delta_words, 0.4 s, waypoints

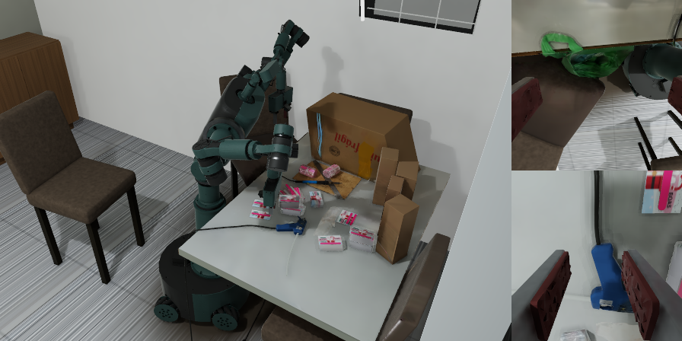R 66 1155 1418, 0 100 0, 24 0 97, 30. L 122 1052 1990, 2 100 -2, -60 -1 -80, 78. Base. Head -8 63. Camera 1271, 0 56 83, 100 0 0

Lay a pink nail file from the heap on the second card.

done
